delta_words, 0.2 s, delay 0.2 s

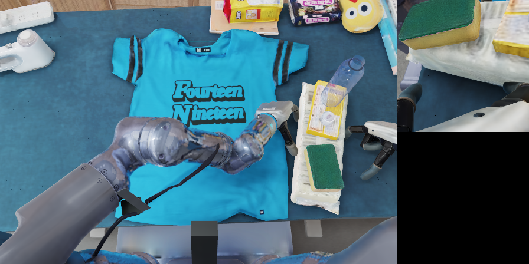R 375 807 291, -62 69 -36, -14 35 93, 101, tips 13 60 148, 10 154 151, -5 80 82, -21 78 76, -36 78 70. L 237 828 363, 64 69 -33, 17 29 94, 101, tips -8 62 146, -3 157 152, 12 75 84, 26 81 77, 40 82 66. Camera 867, -1 91 41, 100 2 0

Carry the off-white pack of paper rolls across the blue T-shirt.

R left 29 up 3 near 2 ccw 3 tipleft 4 open 1i500500500 L right 11 down 6 near 13 tipnear 2 cw 2 tipright 1t500500500
